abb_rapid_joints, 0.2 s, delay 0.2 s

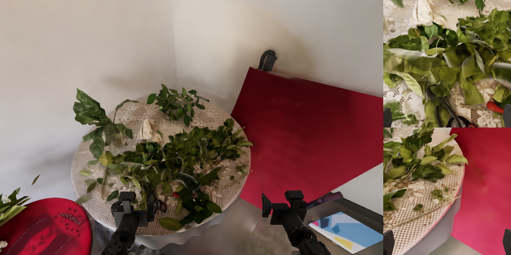R joints 31 -4 -4 126 -5 -26 0, 447 -258 246, 94 -2 -34, -2 -100 1, 89. L joints -30 4 3 -126 4 27 1, 450 246 239, 93 -1 -37, -1 -100 0, 89. Torso joints -123. Base. Head 0 42. Camera 156 61 858, 74 -2 -67, -2 -100 1
T_ROB_R: MoveAbsJ [30.9,-3.7,-3.8,126.3,-4.5,-25.7,-0.3], vmax, fine, tool0;
T_ROB_R: g_MoveTo 89.1;
T_ROB_L: MoveAbsJ [-30.2,3.8,2.8,-125.9,4.1,27.2,0.6], vmax, fine, tool0;
T_ROB_L: g_MoveTo 89.1;
Set_torso [-122.9];
Set_base [0.0,0.0,0.0];
Set_head [0.0,42.1];

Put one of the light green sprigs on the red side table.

Set_base [19.3,-5.4,-1.4];
